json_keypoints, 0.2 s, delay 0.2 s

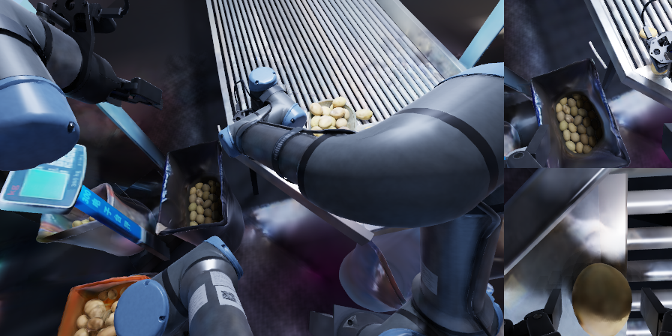R 566 84 25, 0 0 -100, 95 31 0, 65. L 370 306 418, 46 -2 -89, -1 -100 2, 87. Camera 67 -1 755, 47 14 -87, 16 -98 -7
{"right": {"points": [566.4, 83.8, 145.0, 525.9, 70.9, 25.0, 606.9, 97.2, 25.1]}, "left": {"points": [314.8, 308.7, 524.3, 370.0, 252.5, 419.1, 370.5, 360.0, 416.8]}}

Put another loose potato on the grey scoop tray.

{"right": {"points": [566.4, 83.8, 142.8, 528.0, 71.5, 22.7, 604.8, 96.5, 22.8]}, "left": {"points": [314.8, 308.7, 524.3, 370.0, 252.5, 419.0, 370.5, 360.0, 416.8]}}
